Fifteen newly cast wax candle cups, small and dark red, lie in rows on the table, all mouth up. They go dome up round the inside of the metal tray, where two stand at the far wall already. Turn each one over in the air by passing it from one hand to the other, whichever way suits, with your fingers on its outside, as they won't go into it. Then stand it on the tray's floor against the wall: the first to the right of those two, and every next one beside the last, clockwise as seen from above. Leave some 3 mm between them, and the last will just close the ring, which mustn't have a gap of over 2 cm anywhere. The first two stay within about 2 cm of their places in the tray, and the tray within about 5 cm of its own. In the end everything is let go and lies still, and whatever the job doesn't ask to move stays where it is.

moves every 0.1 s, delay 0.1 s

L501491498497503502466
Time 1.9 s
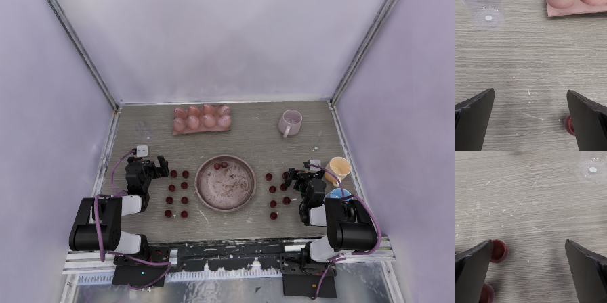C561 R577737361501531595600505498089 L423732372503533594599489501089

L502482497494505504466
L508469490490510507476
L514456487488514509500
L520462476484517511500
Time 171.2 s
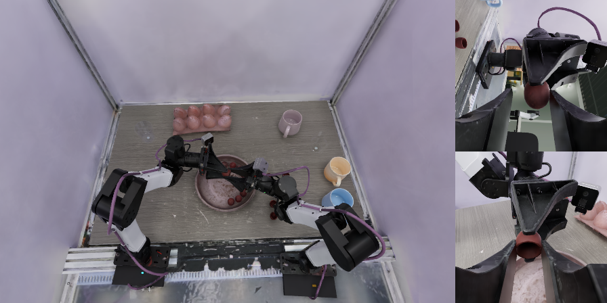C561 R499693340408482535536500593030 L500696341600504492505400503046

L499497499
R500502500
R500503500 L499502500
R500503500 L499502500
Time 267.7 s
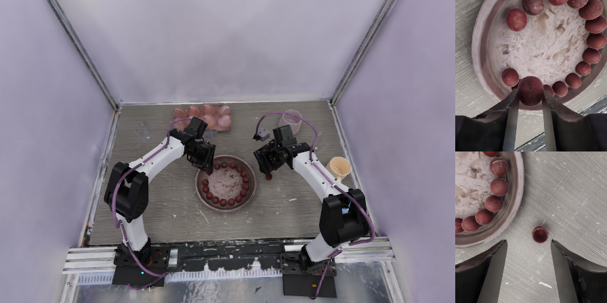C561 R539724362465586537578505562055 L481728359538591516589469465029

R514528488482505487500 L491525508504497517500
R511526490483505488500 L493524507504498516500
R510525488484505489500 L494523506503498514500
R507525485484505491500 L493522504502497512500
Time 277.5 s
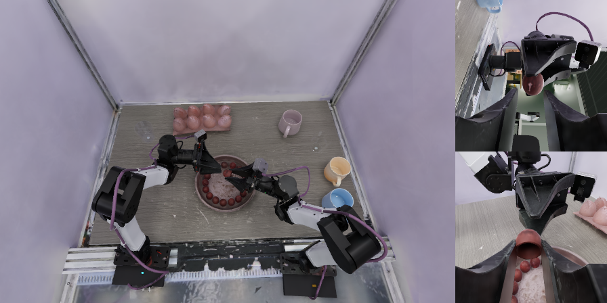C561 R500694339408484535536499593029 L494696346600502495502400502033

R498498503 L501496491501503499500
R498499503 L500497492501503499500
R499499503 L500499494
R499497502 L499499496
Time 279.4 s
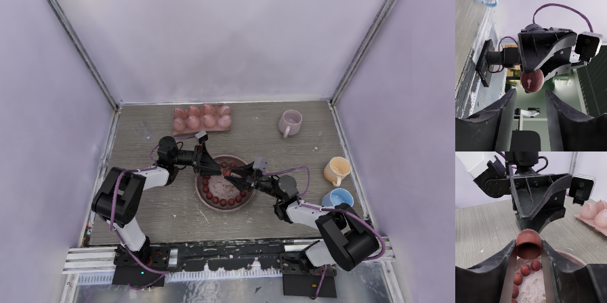C561 R499693340408482535535500594029 L495695343600501491501400501042

L510497498
L510497499
L508498502
L508499503
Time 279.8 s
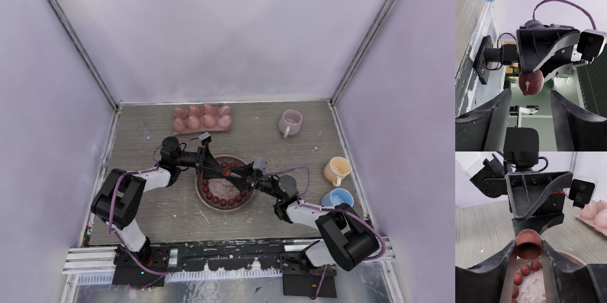C561 R499693340408482535535500594029 L497695340599502489502400502049

L509499503
L510498502
L508498502
L505498504
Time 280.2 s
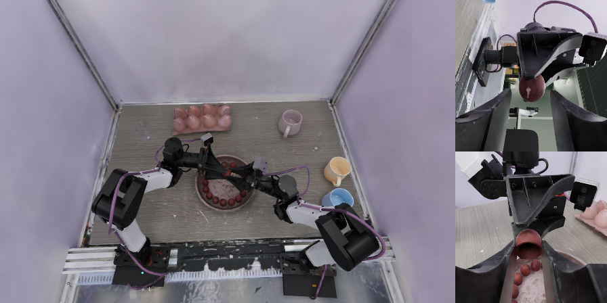C561 R499693340408482535535500594029 L499695340599502490502400503049

L502498506
L501498506
L501498505
L501497505
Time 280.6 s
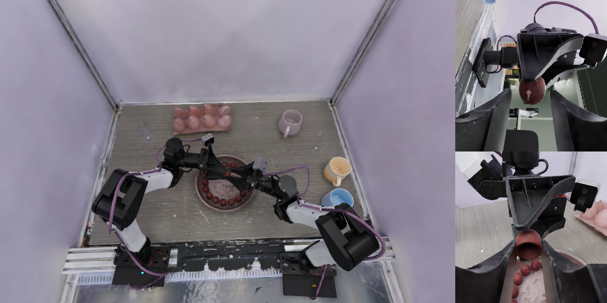C561 R499693340408482535535500594029 L500695340599502490502400503049

L501497504
L501497504
L501497503
L500498502
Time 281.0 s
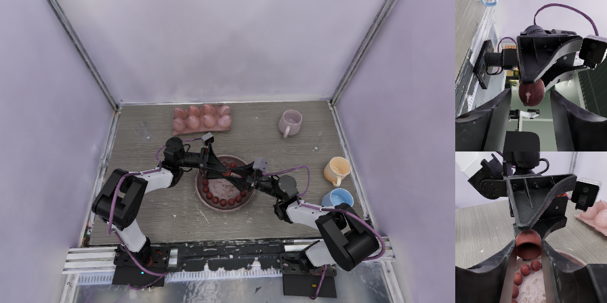C561 R499693340408482535535500594029 L500695340600502491502400501049

hold
hold
hold
L500501500499501500475
L500501500499501500475
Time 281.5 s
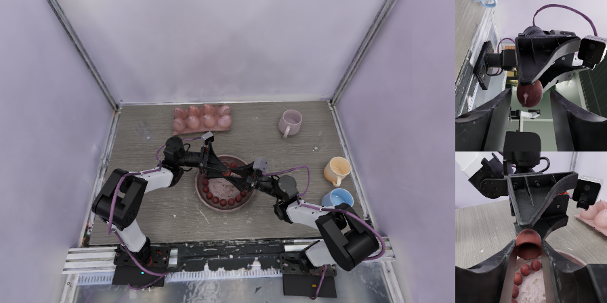C561 R499693340408482535535500594029 L500694341600502491502400501046

L500501500499501500482
L500501499499501500495
L500501499499501500495
L500501499499501500495
L500501500499501500505
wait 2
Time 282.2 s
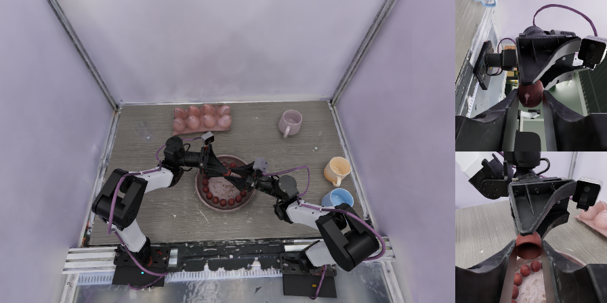C561 R499693340408482535535500594029 L500694341600502491502400501029

hold
hold
hold
hold
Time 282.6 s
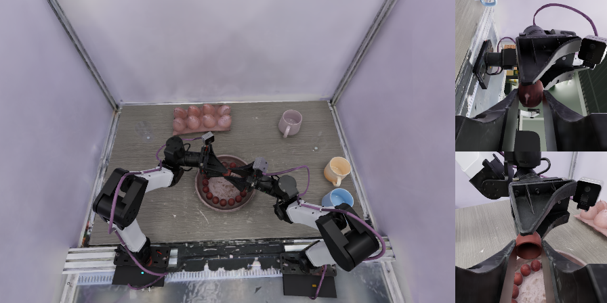C561 R499693340408482535535500594029 L500695341600502490502400501029

R501501500500500500516 L499500500
R502501499500500500516 L498499500
R508501497498502498513 L493501503502500502500
R513501495497503497500 L489503506504500505500
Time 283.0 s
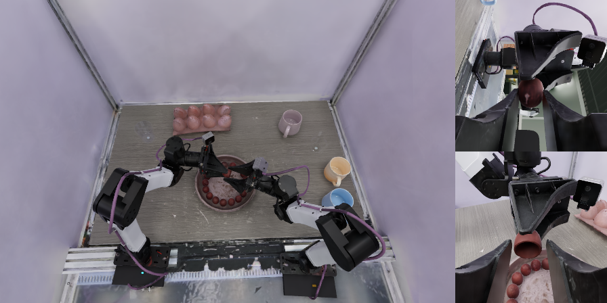C561 R499694340408483535535501594044 L500694340599502489502400502029

R523503494492508493500 L483508512509501512500
R531506496489512490500 L478511515513502517500
R536514499484516487500 L477516513515504521500
R538523502480518485500 L476526509515506525500
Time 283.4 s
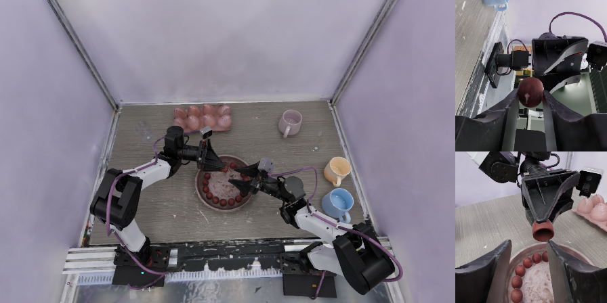C561 R505689337409487540540502592044 L498695347599510491509401494029

R538533506477519483500 L475536507514507529500
R538536507475519482500 L474544509515507533500
R539530508477519482500 L474553511515507536500
R539521508479518483500 L473557508514508538500
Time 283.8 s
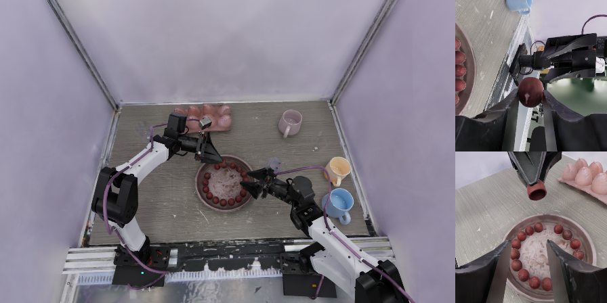C561 R516695336416508554555511583044 L495696353596527491525406478029

R540518507481518484500 L473556503513508537500
R540518506481518484500 L474551499512508534500
R540518504481518484500 L478546499512507532500
R540516503482517484500 L482541504513507531500
